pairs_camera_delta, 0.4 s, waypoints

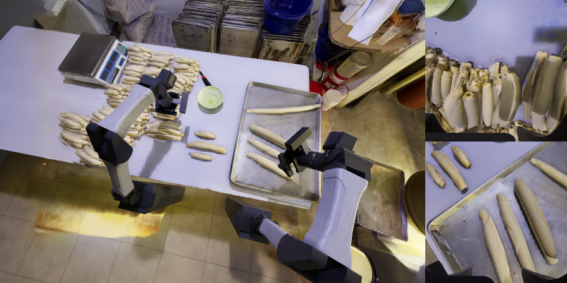R 304 82 604, -34 -11 93, 77 -60 21, 74. L -262 -187 766, -5 6 100, -16 99 -7, 59. Camera 794, -1 -31 -95

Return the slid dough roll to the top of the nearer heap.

R: position x=+0 y=+0 z=-1 rotation rx=-0.1 ry=-0.1 rz=-0.4 grip=+1 | L: position x=+1 y=+8 z=+7 rotation rx=+6.0 ry=+0.8 rz=+2.5 grip=-3
